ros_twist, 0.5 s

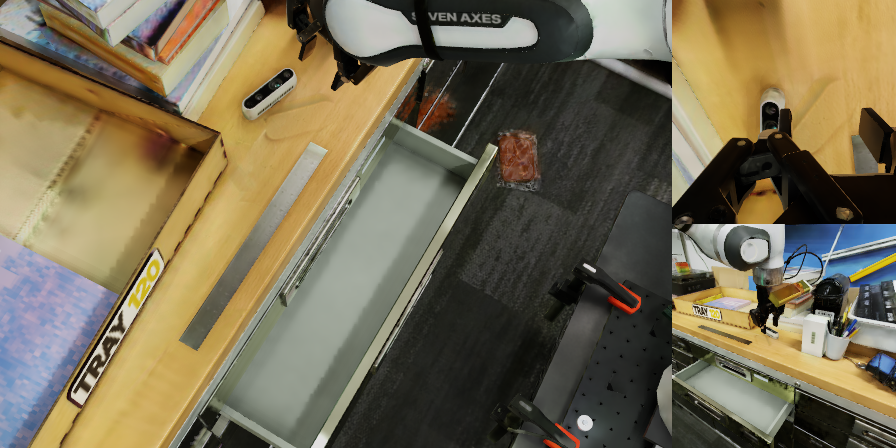R 632 -55 415, 16 12 -98, -97 21 -13, 50. Camera 316 446 1300, 20 -34 -92, -86 -51 0

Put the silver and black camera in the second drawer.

twist: {linear: {x: 0.058, y: 0.042, z: -0.078}, angular: {x: 0.05, y: -0.01, z: -0.07}}
gripper: {position: 0.050}
